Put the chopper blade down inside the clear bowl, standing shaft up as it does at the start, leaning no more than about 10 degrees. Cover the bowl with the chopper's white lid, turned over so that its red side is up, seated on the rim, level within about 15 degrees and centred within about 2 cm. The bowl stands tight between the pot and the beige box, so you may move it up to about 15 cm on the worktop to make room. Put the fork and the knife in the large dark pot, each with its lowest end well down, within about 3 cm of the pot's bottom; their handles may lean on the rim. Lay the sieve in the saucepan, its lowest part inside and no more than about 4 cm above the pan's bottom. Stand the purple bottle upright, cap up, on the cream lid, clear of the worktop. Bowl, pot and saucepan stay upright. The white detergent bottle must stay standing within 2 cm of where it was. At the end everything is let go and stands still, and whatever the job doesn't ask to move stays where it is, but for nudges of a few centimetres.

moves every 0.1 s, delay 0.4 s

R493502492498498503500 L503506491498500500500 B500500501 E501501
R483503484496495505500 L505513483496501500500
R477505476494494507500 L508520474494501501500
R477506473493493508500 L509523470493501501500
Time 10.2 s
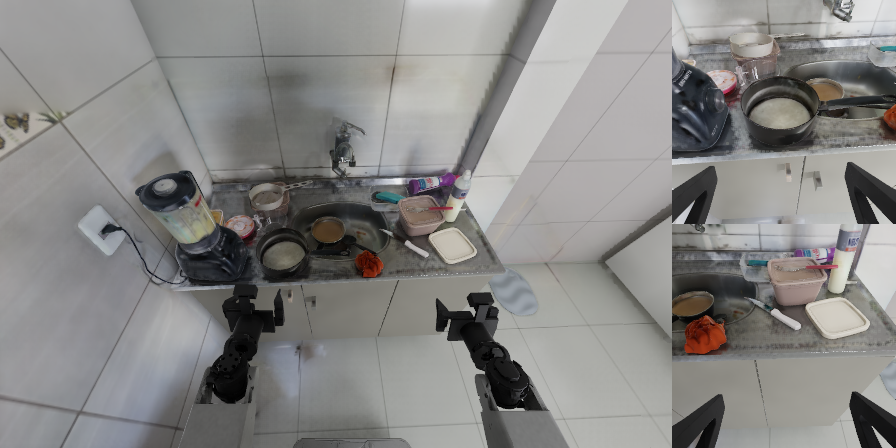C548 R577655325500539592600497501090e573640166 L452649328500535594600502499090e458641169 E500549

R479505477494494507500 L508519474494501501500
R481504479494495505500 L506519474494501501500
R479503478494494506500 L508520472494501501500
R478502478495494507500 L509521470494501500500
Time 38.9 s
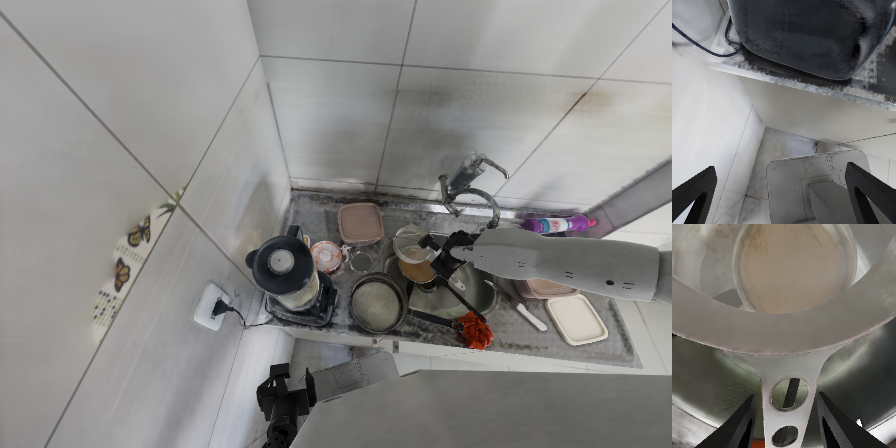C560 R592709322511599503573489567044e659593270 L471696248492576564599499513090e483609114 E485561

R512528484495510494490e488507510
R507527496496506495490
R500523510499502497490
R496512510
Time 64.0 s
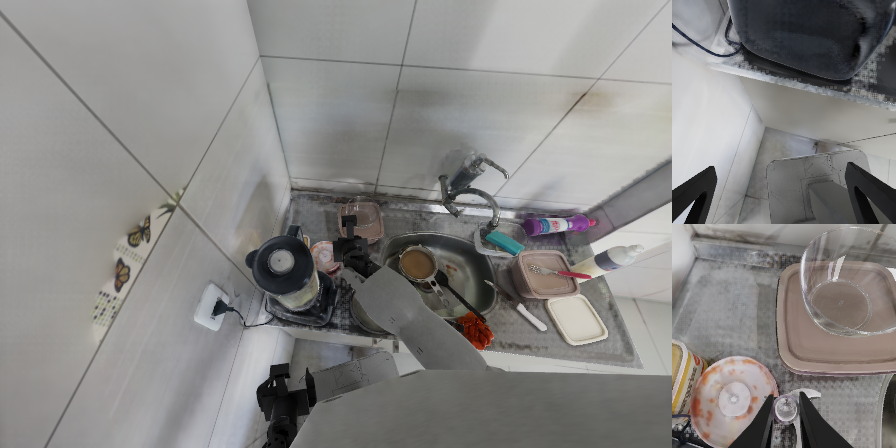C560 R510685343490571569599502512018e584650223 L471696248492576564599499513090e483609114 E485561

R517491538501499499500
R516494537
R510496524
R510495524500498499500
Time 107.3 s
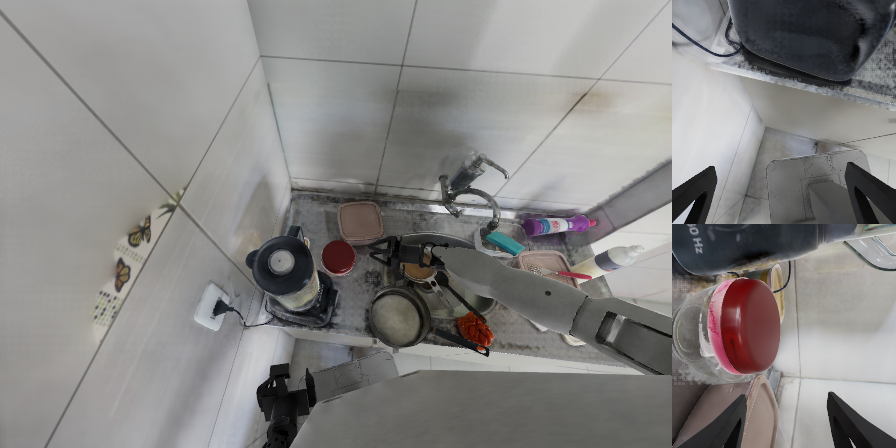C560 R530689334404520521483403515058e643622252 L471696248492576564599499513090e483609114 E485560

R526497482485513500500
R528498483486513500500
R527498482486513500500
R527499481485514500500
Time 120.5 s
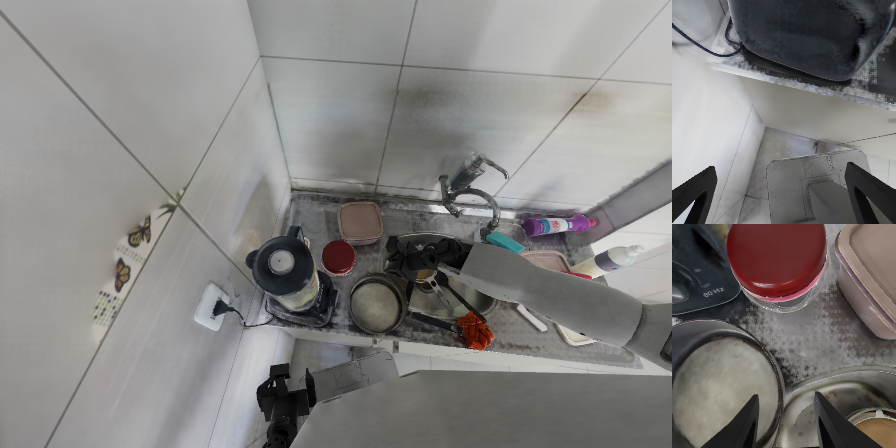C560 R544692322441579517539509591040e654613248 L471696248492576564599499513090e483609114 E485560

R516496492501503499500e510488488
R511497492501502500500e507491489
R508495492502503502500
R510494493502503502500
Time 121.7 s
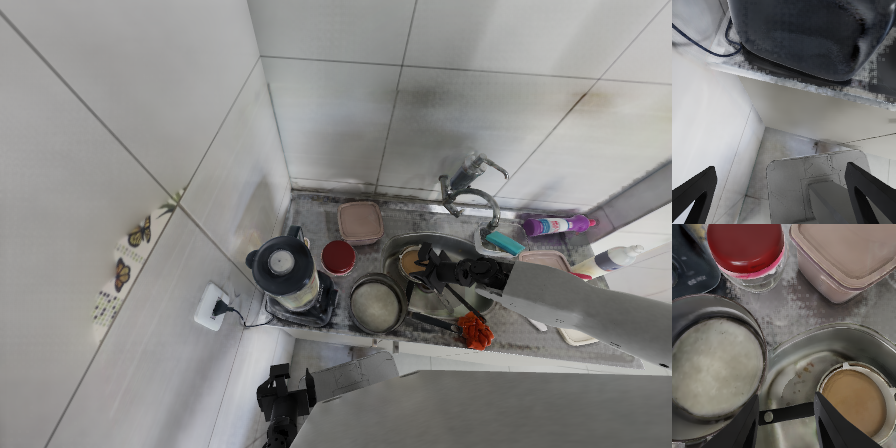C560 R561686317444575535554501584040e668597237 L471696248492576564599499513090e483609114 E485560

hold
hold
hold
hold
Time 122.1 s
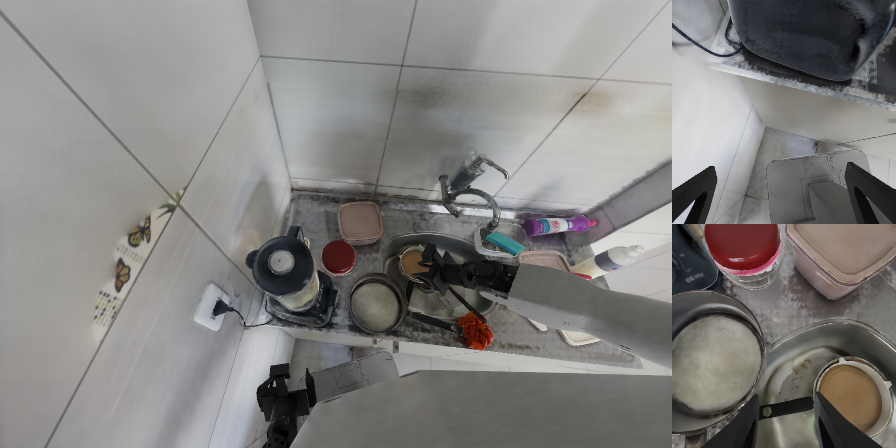C560 R562685316444575536554500584040e669595236 L471696248492576564599499513090e483609114 E485560

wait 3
B498496499
B496491499
B494487498
B493483499
B492482499
B493482499
B493482499
B493482499
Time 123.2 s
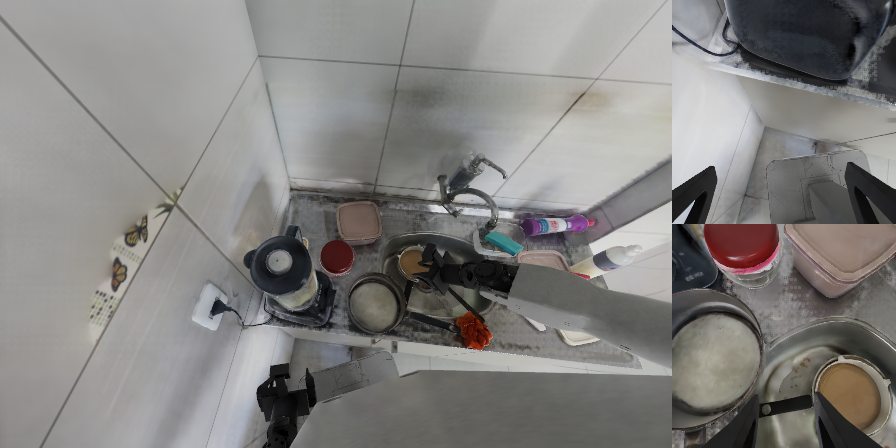C560 R563685316444575536554500584040e669595236 L471696248492576564599499513090e484609114 E485560

B493482499
B493482498
B493481498
B493481498
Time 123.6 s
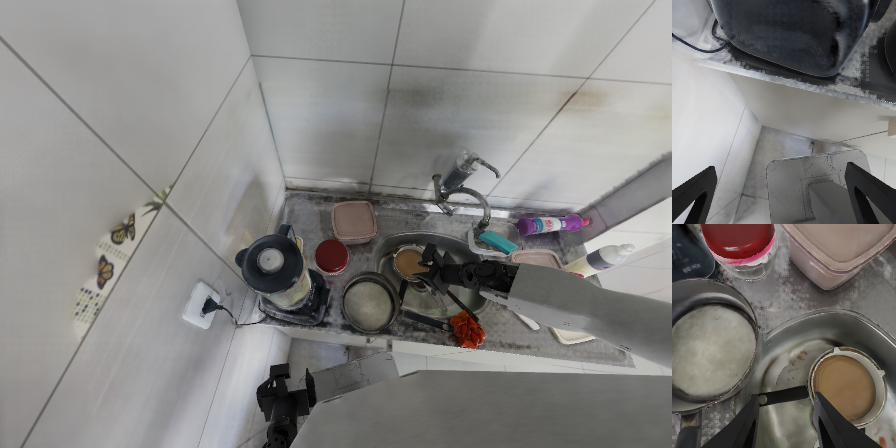C561 R563686309445575537556500583040e668596228 L471697242493576565599499512090e481610109 E485560

B493481498
B493481499
B494482499
B494482499
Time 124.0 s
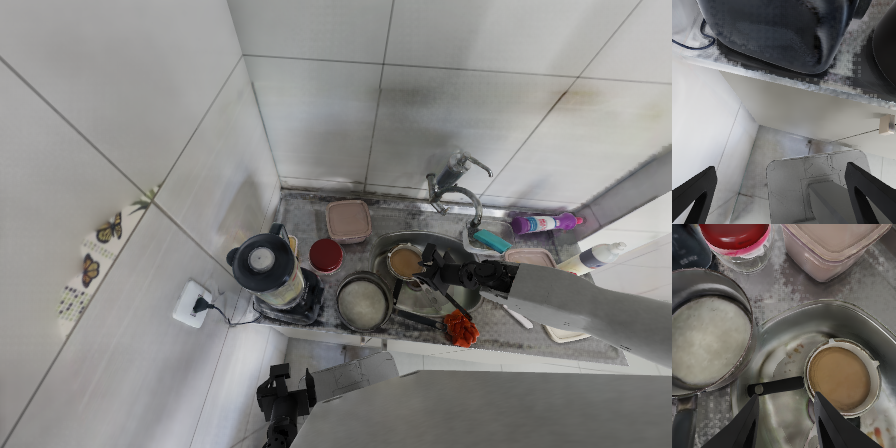C561 R562685312444575536555500584040e668595233 L470696244492576564599499513090e483610111 E485560

B494482499
B494482498
B493482498
B493481498
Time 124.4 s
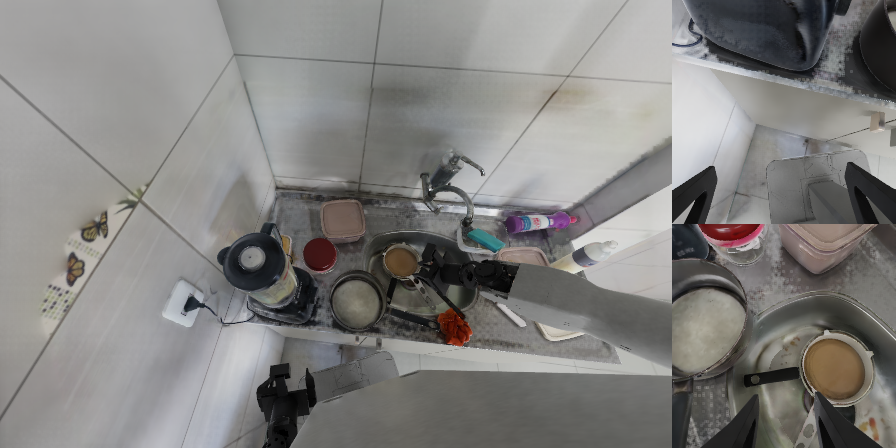C560 R560686316444575536554500584040e667596236 L469697248492576564599499513090e481611114 E485560

B493481498
B493481498
B494481499
B494482499
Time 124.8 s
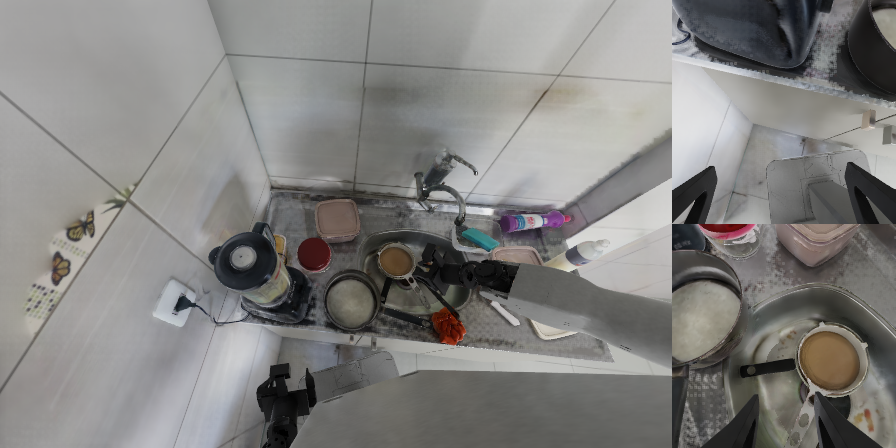C560 R564688315444575536555500584040e670598235 L472699247492576564599499513090e484612113 E485560

B494482499
B495486499
B497491499
B499495499
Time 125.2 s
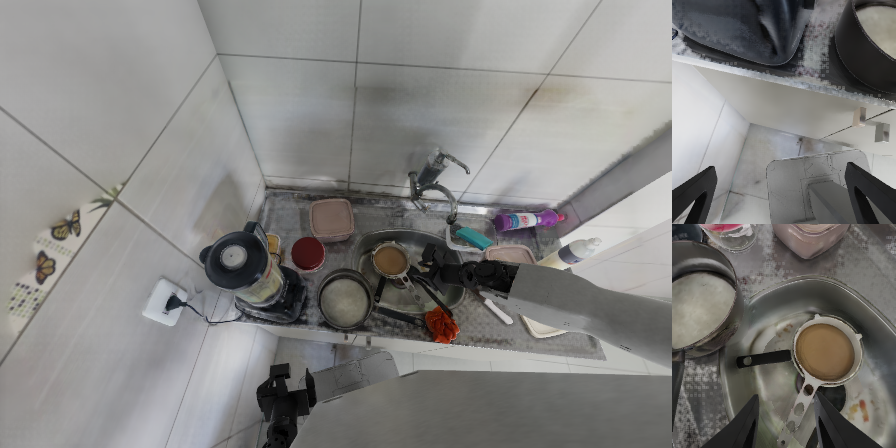C561 R559690317444575536554500584040e666600238 L468701248492576564599499514090e481615115 E485560

hold
hold
hold
R514500495501502501505
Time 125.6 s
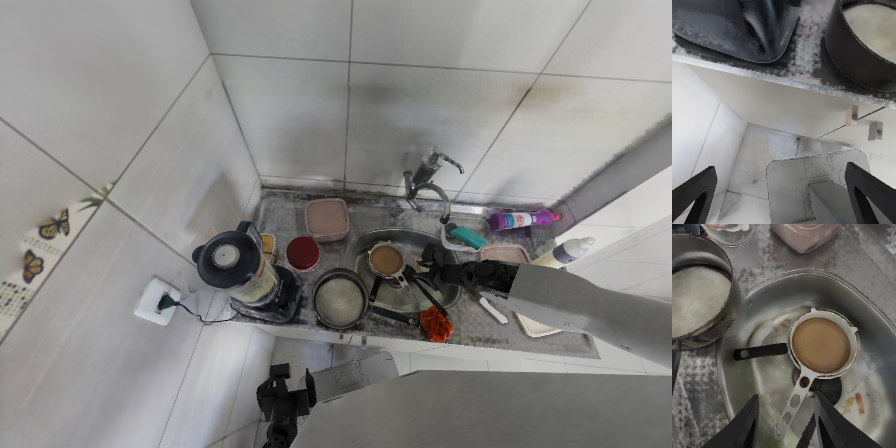C560 R563686314444575536554500584040e670596234 L472697246492576564599499513090e484611112 E485560

R529502491501503502505
R528506487
R530509486499502498500
R531504489501503501500
R536505484501502501500
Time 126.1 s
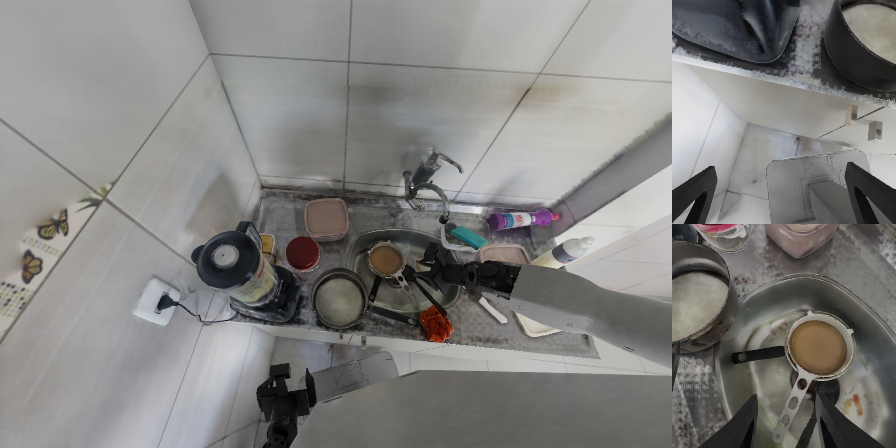C560 R567685313442572539557501582044e672593234 L472697246492576564599499513090e484611112 E485560

R528507486
R528507487499502499500
R529504489501503501500
R536506483500502501500
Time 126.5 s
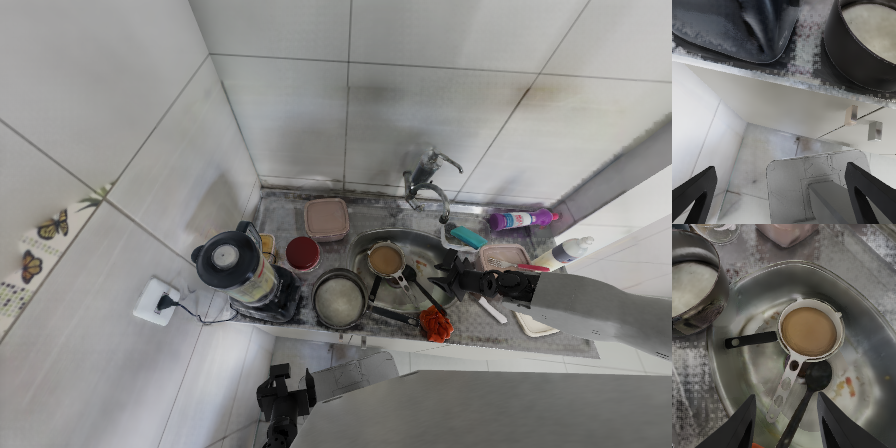C560 R577686310443571542559500581044e676583234 L472697246492576564599499513090e484611112 E485560

R528507486e504469524
R527508486499501499500e501472525
R529502494502502500500
R533500496503502501500
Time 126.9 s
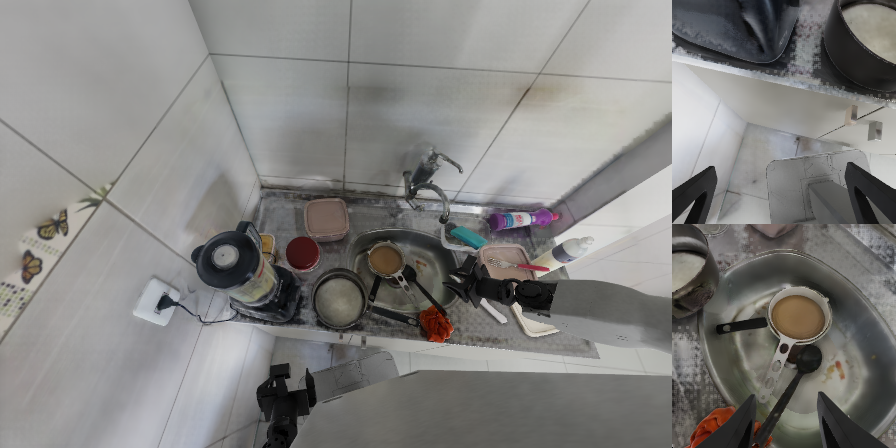C560 R588688307443569545562500578044e679573237 L472697246492576564599499513090e484611112 E485560

R526502497
R525506490500501500500
R528508486501503501500
R535510482500503500500
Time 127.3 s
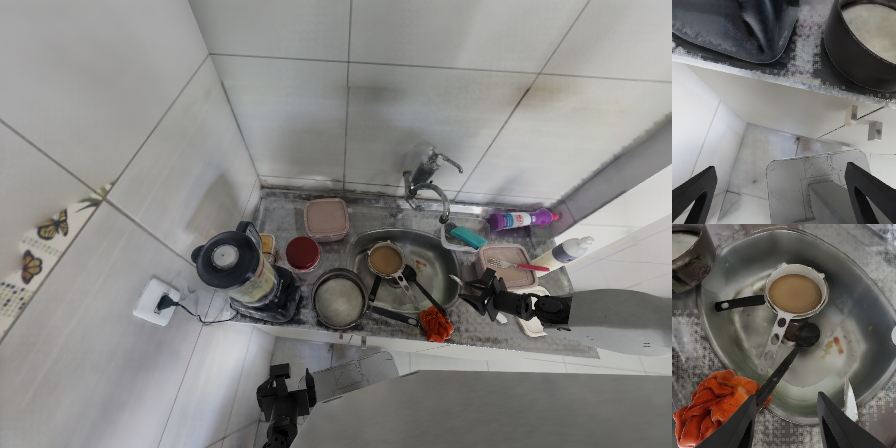C560 R599691301444568547565501576044e680563245 L472697246492576564599499513090e484611112 E485560

R526507488
R523505491501501500500
R526506490502502502500
R533510486501503501500
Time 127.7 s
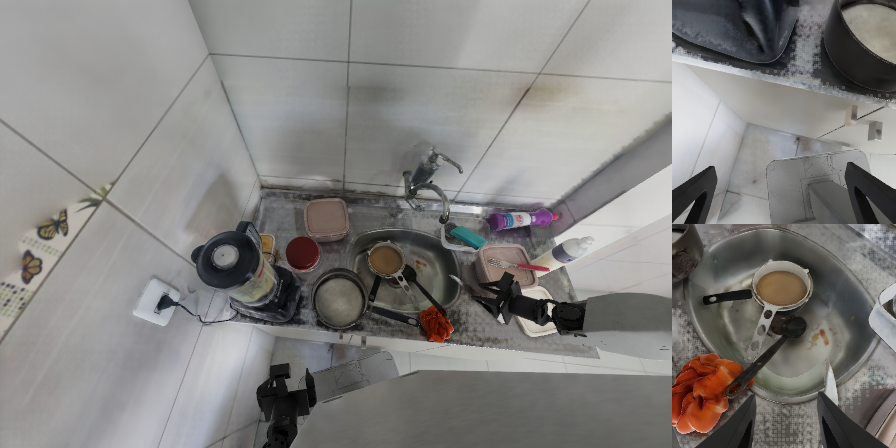C560 R609693298444566550567500574044e680558248 L472697246492576564599499513090e484611112 E485560

R526510486
R522511486499501501500
R523511488501501502500
R528513490501503500500
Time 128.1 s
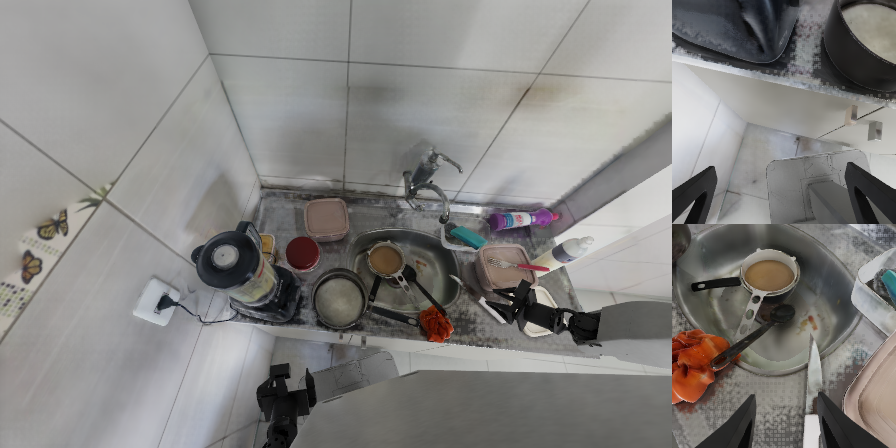C560 R621695295446565553569498572044e680557248 L472697246492576564599499513090e484611112 E485560

R522511491500502500500e500506496
R515510492e499508498
R511509501501500501500
R511508511503501502500
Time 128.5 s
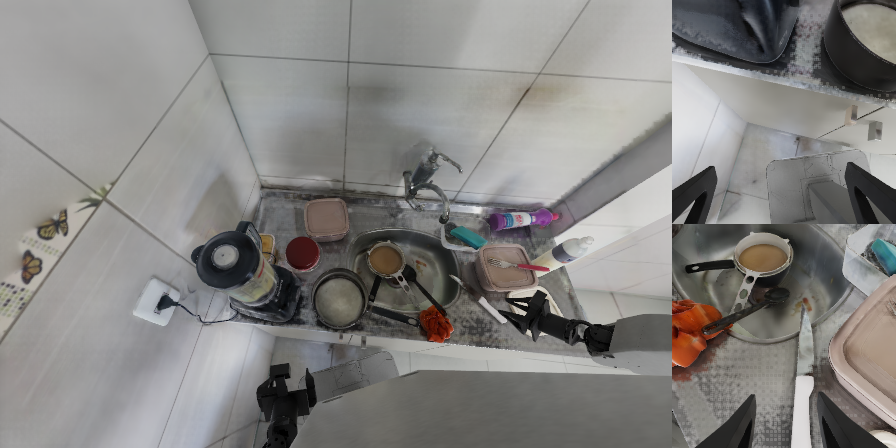C560 R631700290446564554571499571044e681559244 L472697246492576564599499513090e484611112 E485560

R511508507503502501500e498510498
R506506499e498506501
R503505500
R504503509
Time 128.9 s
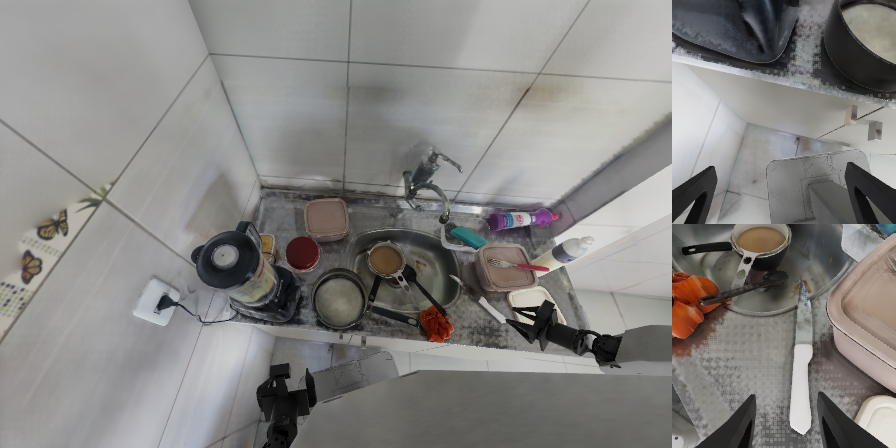C560 R637705286447565554571500570044e681562241 L472697246492576564599499513090e484611112 E485560

R505503508
R504504500
R502502499
hold
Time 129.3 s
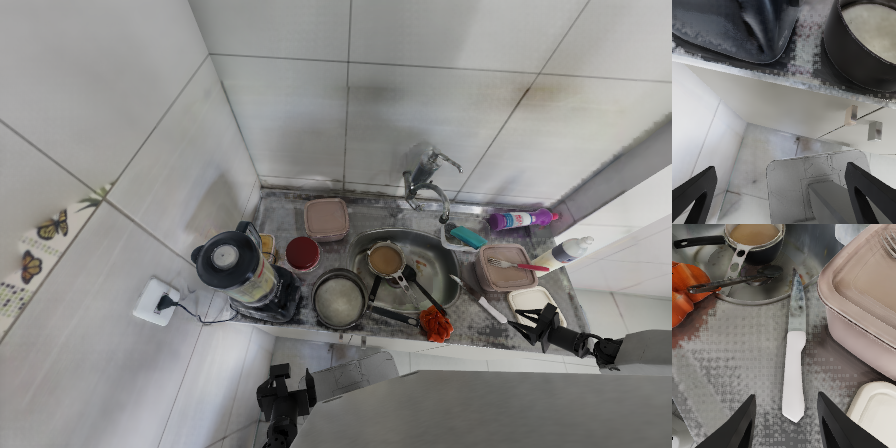C560 R640708285447565555572500569044e680566239 L472697246492576564599499513090e484611112 E485560

hold
R499499501
hold
hold
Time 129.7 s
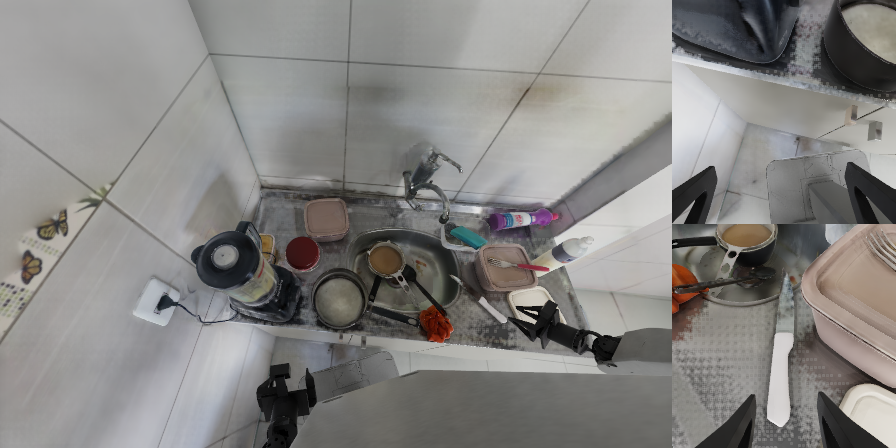C560 R641709287447564556573499569044e680568238 L472697246492576564599499513090e484611112 E485560

hold
hold
R494508503500502500500
R488518507500504500500
R485523507500505500500
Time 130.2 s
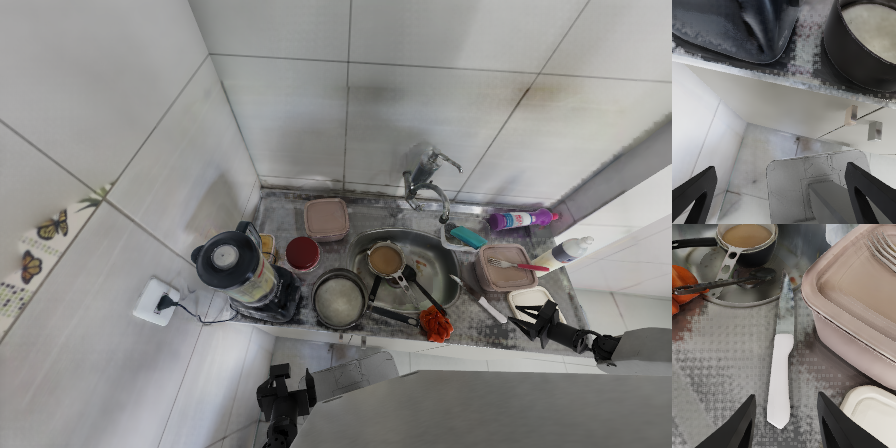C560 R641709287447564556572499569044e680569237 L472697246492576564599499513090e484611112 E485560

R485520506500504501500
R489513506
R494511506500502500500
R497509506
R497508505
